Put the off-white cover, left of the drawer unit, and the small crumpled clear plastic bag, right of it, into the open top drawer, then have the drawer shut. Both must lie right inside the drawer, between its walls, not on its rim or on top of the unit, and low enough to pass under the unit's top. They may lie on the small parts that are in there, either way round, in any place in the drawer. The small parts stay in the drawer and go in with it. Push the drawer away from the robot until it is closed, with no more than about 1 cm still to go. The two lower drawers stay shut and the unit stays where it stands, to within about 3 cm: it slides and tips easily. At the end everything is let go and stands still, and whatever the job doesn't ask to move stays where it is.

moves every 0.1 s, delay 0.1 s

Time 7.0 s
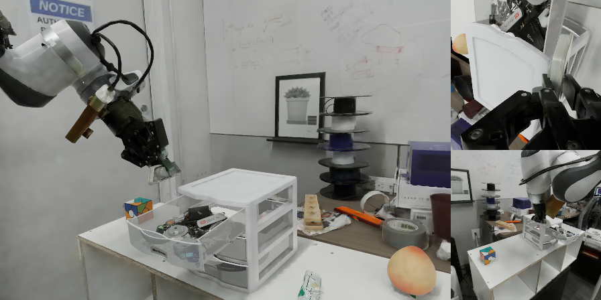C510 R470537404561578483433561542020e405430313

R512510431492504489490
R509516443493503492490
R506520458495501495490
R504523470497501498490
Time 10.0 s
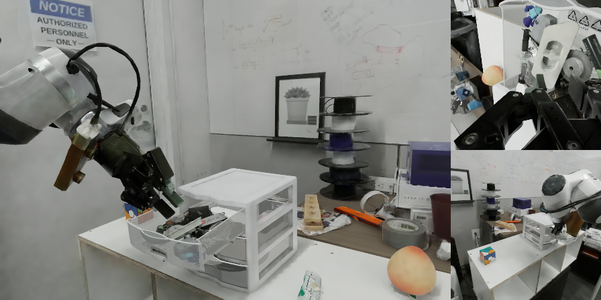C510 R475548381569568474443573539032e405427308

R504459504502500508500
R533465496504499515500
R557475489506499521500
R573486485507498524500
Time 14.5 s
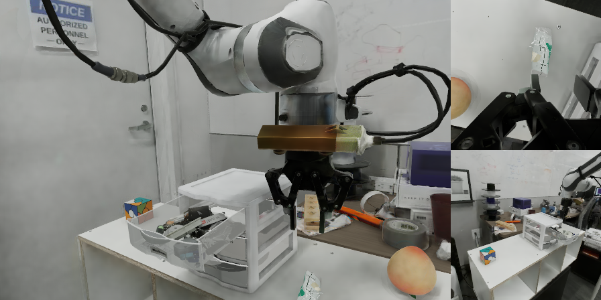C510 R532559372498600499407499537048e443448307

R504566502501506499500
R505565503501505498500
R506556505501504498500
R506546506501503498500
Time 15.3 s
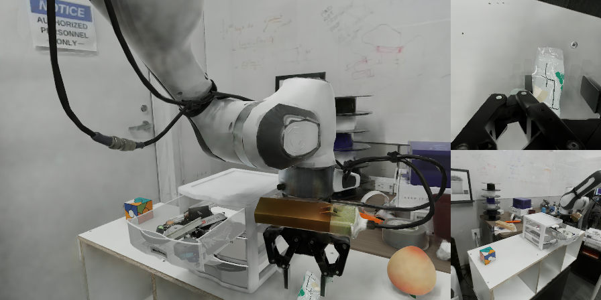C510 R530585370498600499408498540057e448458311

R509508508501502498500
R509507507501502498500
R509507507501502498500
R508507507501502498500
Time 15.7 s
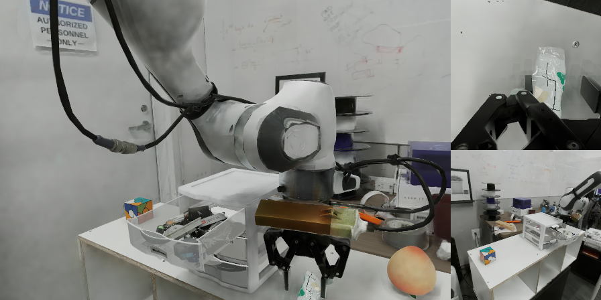C510 R531586370498600499408499540057e449459311

R507507506
R505506504
R503504503
R502501501
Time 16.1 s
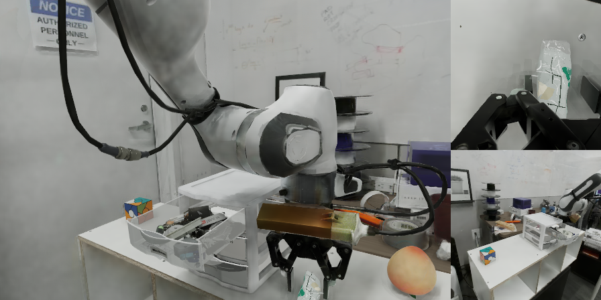C510 R532588372499600500409499542057e449461312

hold
R500498499
R499498498
R499498498
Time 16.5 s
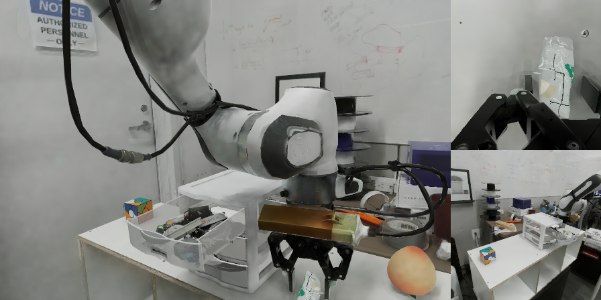C510 R533588372500600500409500542057e450462312

R499499498
R499499498
R498499498
R498499499
R498499499
R498499499
R498499499
R498499499
R498499499
R498499499
R498499499
R498499499500500500460
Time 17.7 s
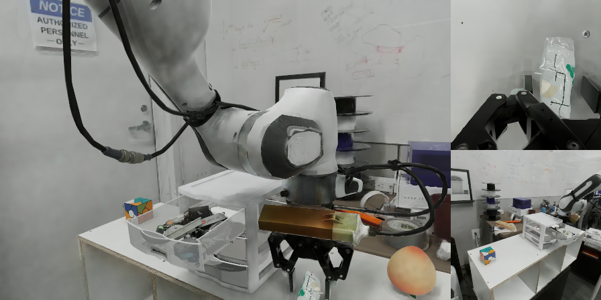C510 R533588372500600500409500542057e450462312

R498498499500500500460
R498498499500500500460
R499498500500500500460
R500498500500500500465
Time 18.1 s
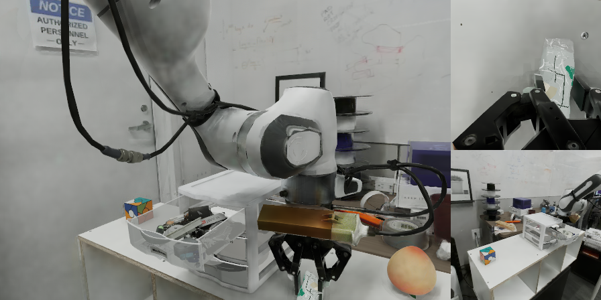C510 R533588372500600499409500542032e450461312

R500499500500500500469
R500486500500500500469
R500473500500500500469
R498450498
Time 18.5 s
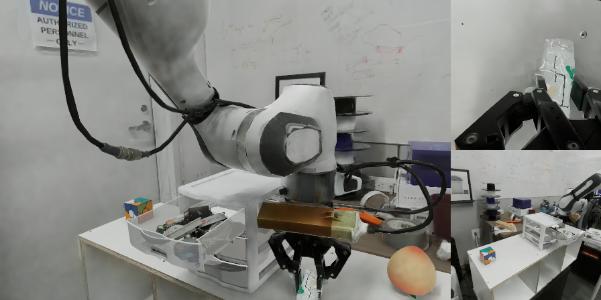C510 R533585372500600500409500542032e448459311

R496431495500501501490
R490419488500503501490
R485415482500505502490
R476417478500506502490
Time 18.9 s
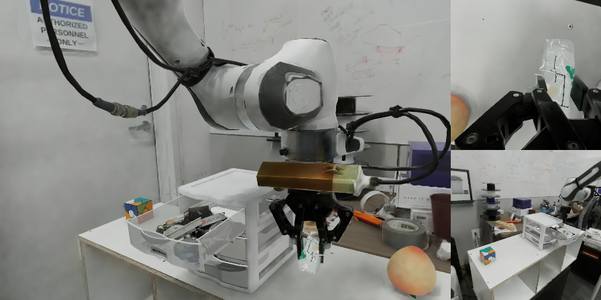C510 R533567372501600500410501543032e444451308

R470421477500507502490
R453434483500508502490
R438446489501508502490
R423467499501507502490
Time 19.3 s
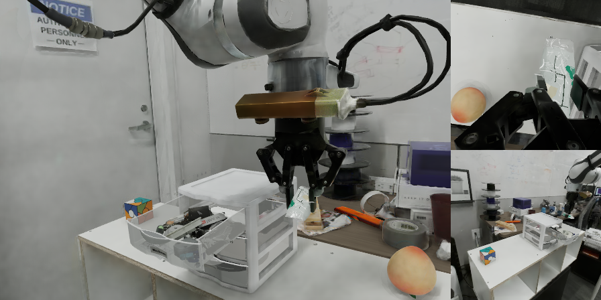C510 R526544366501600499413502549032e434436301

R413483506501507502490
R416500510501507502490
R423511513502507501490
R445525513502505500490
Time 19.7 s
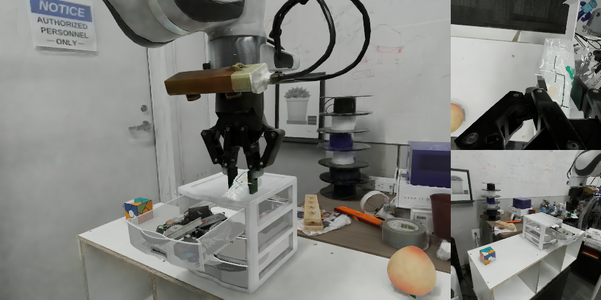C510 R502538368499600498416500555032e420426296

R463535512503503499490
R483537511503502499490
R495537511502502499490
R503530511
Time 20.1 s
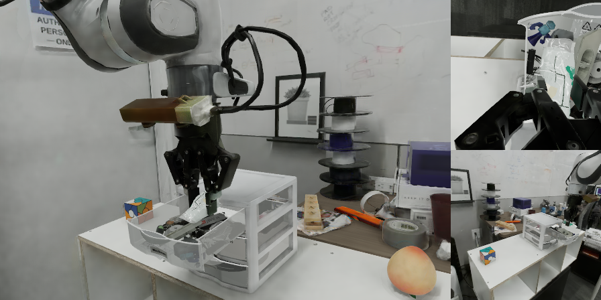C510 R488549370499600498418500557032e416425295

R507525513
R508516513
R509509512
R509505511
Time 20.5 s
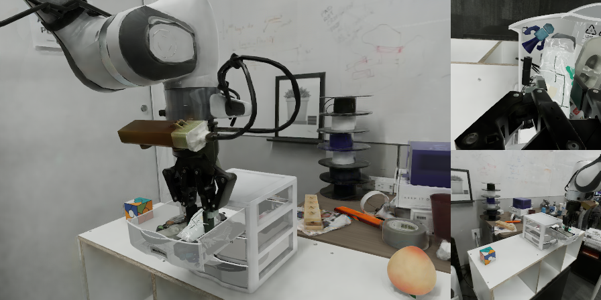C510 R487554370499600498418500558032e418426297

R509504511
R508504510
R507504508
R505504505
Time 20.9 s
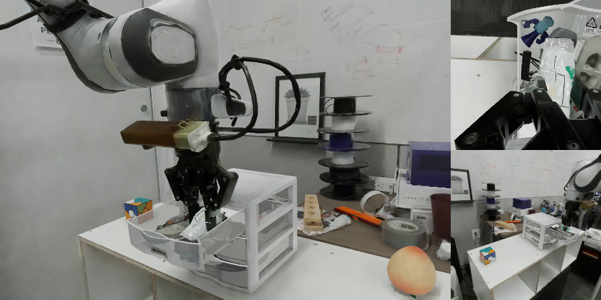C510 R488554372500600499418500558032e419426298

R504502502
R502502499
R500502497
R499502498
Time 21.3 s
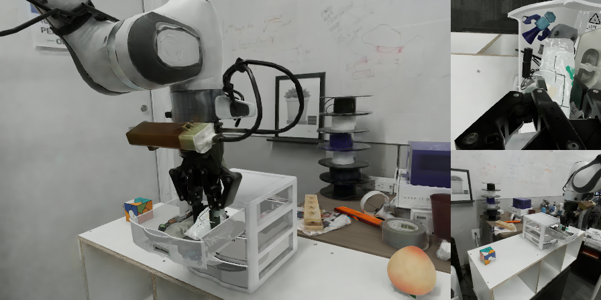C510 R490554373500600500419500558032e420427299

R498501498
R498501499
R498501499
R498501499
R498500499
R498500499
R498500499
R498500499
R498500499
R498500499
R498500499
R498500499
R498500499
R498500499500499501514
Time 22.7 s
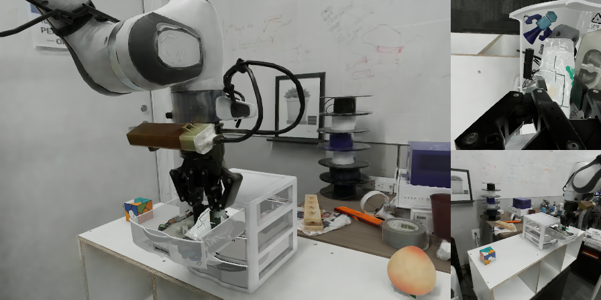C510 R490555373500600500419500558032e420427299

R498500499500499501509
R498500499500499501509
R498500499
R499486499
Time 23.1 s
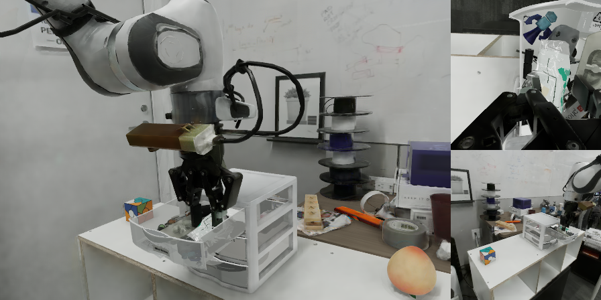C510 R490555373500600499418500558041e420427299

R499473499
R491460493502500499500
R483447487505500497500
R469453475509501494500
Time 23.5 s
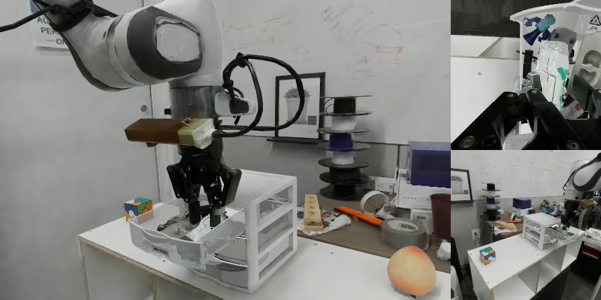C510 R489552372499600499418500557040e417426297

R455464463513501492500
R446477455515500490500
R442485450516500489500
R447497454515500490500
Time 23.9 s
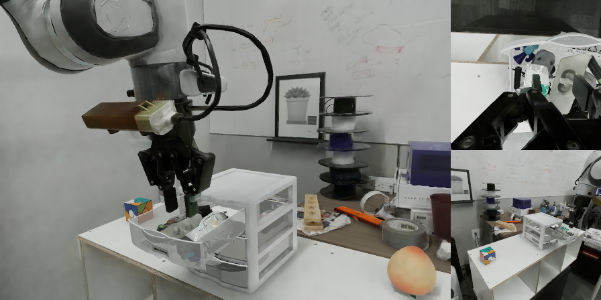C510 R479545365505600508418499557040e405419287

R453505460513501490500
R470513474510501492500
R484519487507501494500
R496516497505500496500
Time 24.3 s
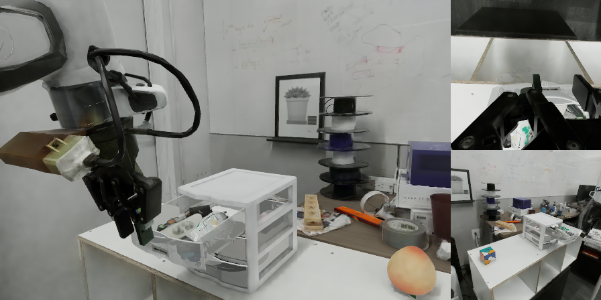C510 R464551353512598518418499557040e394416277

R504512503504500497500
R507505506503501498500
R509500506503501498500
R509495506503501498500
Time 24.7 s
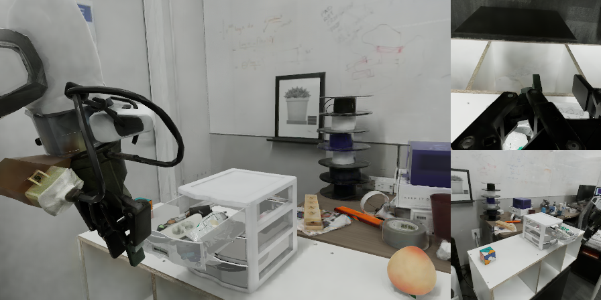C510 R463556352512597519418499557040e396417279

R509492507503501498500
R509491507503501498500
R509491507503501498500
R508492505502500498500
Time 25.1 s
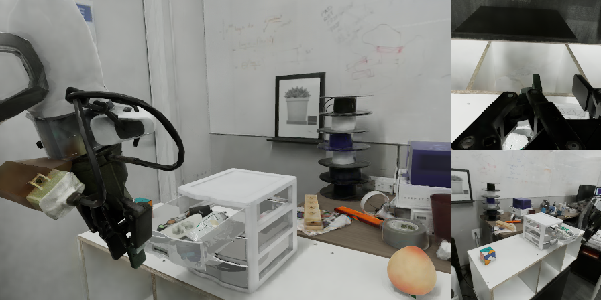C510 R464556353513597520418499558040e396417279

R505494503
R503496502
R501498500
hold
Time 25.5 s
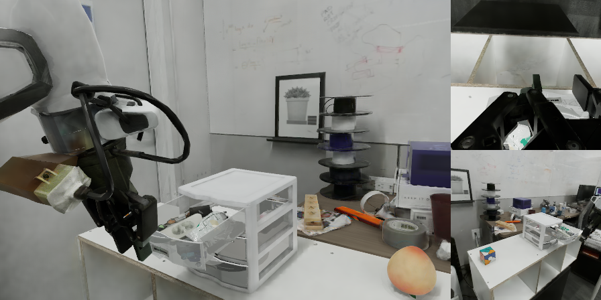C510 R465555354514597521418499557040e396417279

hold
hold
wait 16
R500500500500500500460
R500500501500500500460
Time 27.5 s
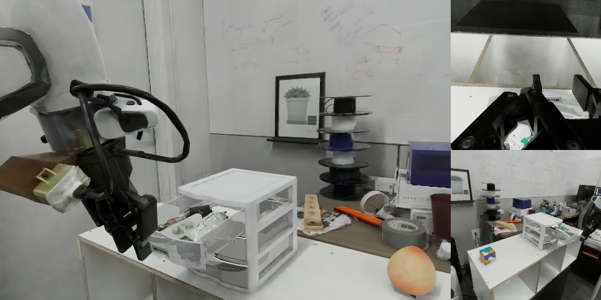C510 R465555354514597521418500557038e396417279

R504500507500500500462
R509499513500500500472
R515499522500500500481
R521500531500500500491
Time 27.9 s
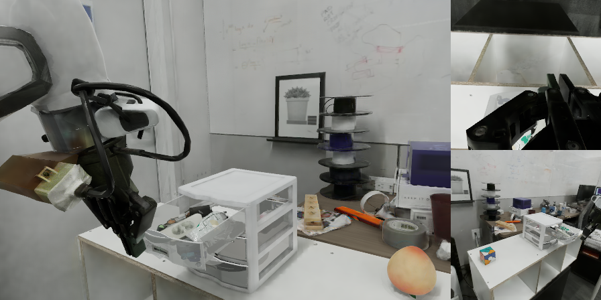C510 R466553355515596522418500557001e397417280

R525503537
R527506540
R529508542499502502500
R529508544499502502500
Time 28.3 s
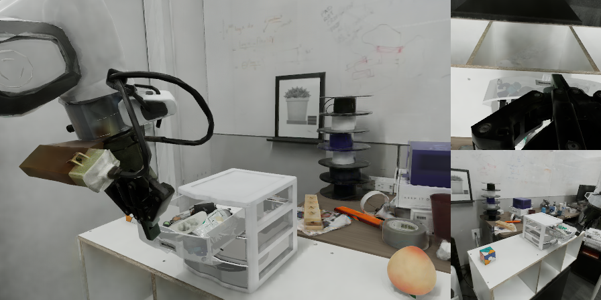C510 R472551364516596522417500556000e401418284

R529509543499502502500
R528509542499502502500
R526510539499502502500
R523510537499502502500
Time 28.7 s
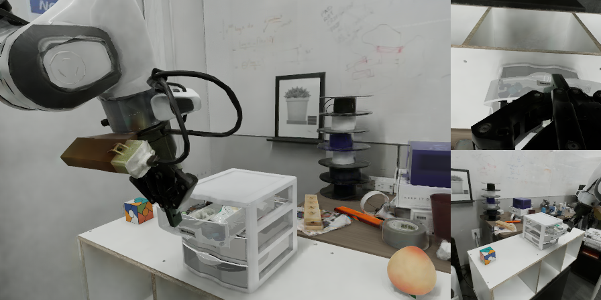C510 R479551373516596523417500556000e407420289

R519510532499502502500
R516510529499502502500
R512510525499502502500
R510510522
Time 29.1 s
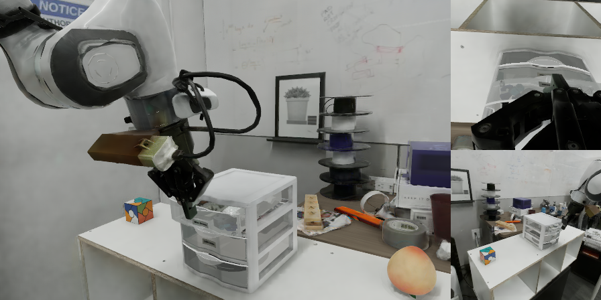C510 R484551379515596523417500556000e411422293

R506510517
R504510514
R502510511
R500509510
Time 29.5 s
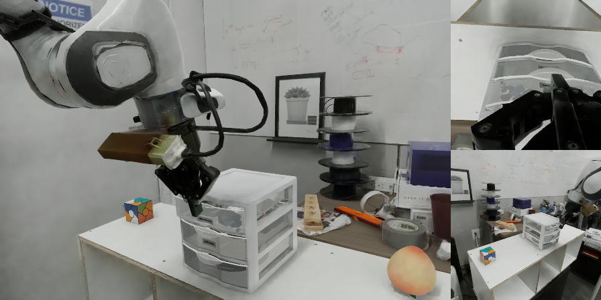C510 R486551381515596523417500556000e413423295

R500509509
R500509509
R500509509
R500507507
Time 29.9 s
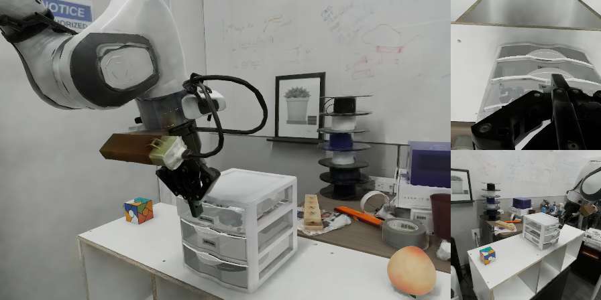C510 R486552382515596522418499557000e413424296

R500504504
hold
R501498499
R500497498
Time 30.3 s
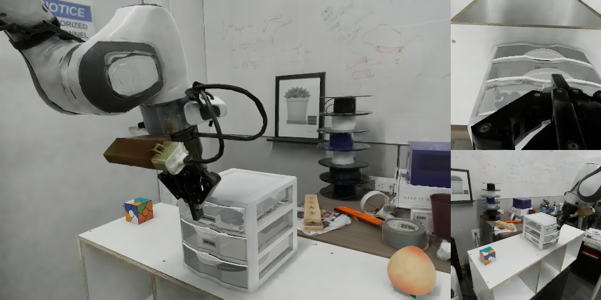C510 R486554384514597521418499558000e415425298

R500497498
R500497498
R500497498
R500497498
R500497498
R500497498
R500497498
R500497498
R500498498
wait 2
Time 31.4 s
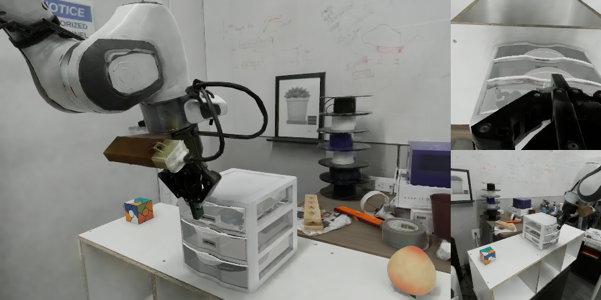C510 R486554384514597521418499558000e415425297

hold
hold
hold
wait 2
R492499490500500500540
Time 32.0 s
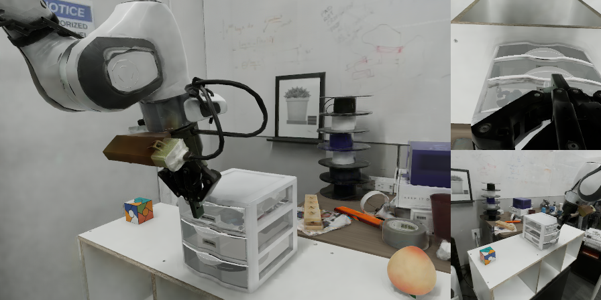C510 R486553383514597521418499558000e414424297

R486497481500500500540
R477488468500500500540
R471479459500500500540
R471473459501500500540
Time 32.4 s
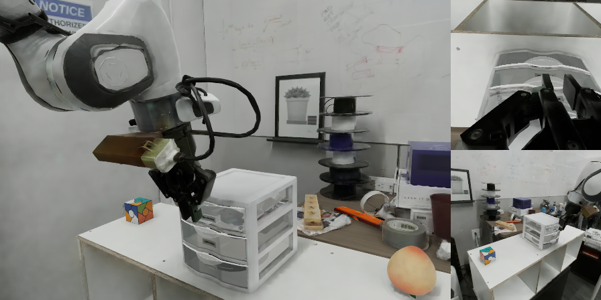C510 R482552379514597521418500558025e411423294

R473470461501500500531
R477474468501500500522
R481479474500500501513
R487488483500500502505
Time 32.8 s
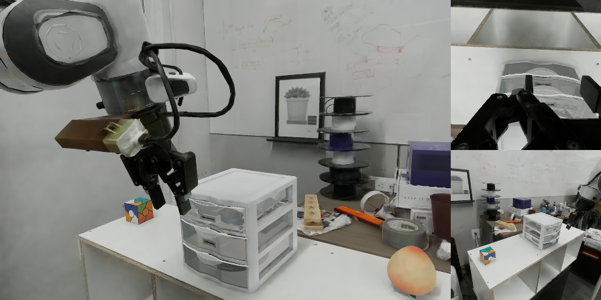C510 R476544369516596521418501558058e401418284

R492494490
R496499495
R498501497
R499501498
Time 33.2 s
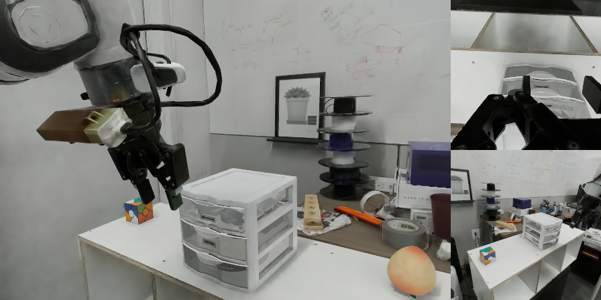C510 R474542366516596521418501558060e397417280

hold
hold
hold
hold
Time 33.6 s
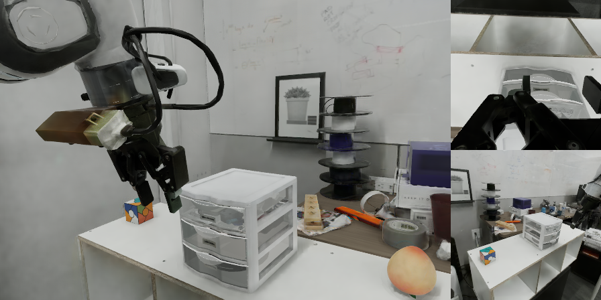C510 R473542366515597521419500558060e397417280

R500499502
R500499503
R500499502
hold
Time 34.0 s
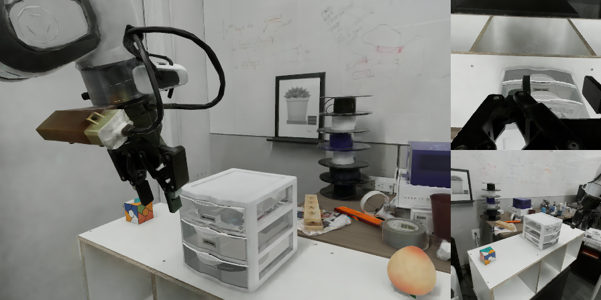C510 R473542366514597521418499558060e397417280

hold
hold
hold
hold
